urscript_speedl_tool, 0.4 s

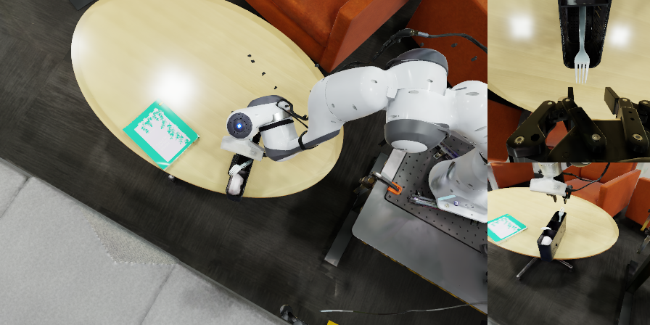R 36 1315 520, 13 91 40, -94 -1 33, 49. Camera 1487, 0 96 27, 100 0 0

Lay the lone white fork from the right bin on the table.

speedl(in_tool([0.001, -0.002, -0.001, 0.00, 0.00, 0.00]), a=5)
rq_move(113)
